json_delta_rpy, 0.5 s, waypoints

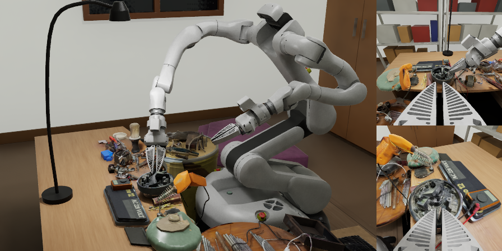R 602 136 79, 24 62 -75, 93 -36 0, 11. L 372 230 217, 88 -7 -46, -8 -100 0, 12. Camera 1014 1693 864, -32 -88 -34, -94 34 0

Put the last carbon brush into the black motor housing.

{"right": {"position": {"x": -1.2, "y": -39.2, "z": 43.6}, "rotation": {"roll": -3.9, "pitch": 3.5, "yaw": -9.2}, "grip": 0.10}, "left": {"position": {"x": 73.3, "y": -40.5, "z": -7.0}, "rotation": {"roll": 2.5, "pitch": 7.1, "yaw": -9.0}}}
